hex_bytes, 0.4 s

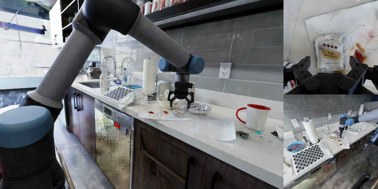R 233 244 783, 0 100 0, -98 0 17, 85. Camera 287, 1 22 98, 100 -4 0

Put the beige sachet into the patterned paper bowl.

801802895800800800000
